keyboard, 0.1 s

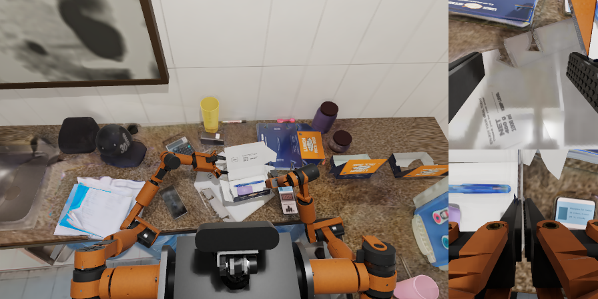R 199 1136 523, -8 92 38, 98 0 20, 2. L 8 1157 627, 80 58 18, 22 0 -98, 71. Camera 1257, -1 85 53, 100 1 0

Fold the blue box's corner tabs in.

R> d1 s1 x2 L> d1 r3 s4
